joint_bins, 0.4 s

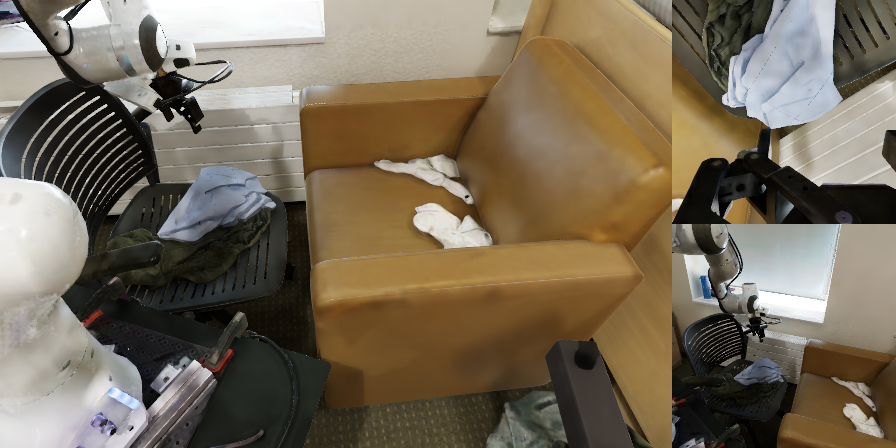R joints 23 45 -2 -102 -7 154 41, 633 239 -14, 13 -3 -99, 23 97 0, 86. Camera -106 -394 642, 63 21 -75, 31 -95 -1

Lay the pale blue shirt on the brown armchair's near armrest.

125 158 127 149 130 136 126 121
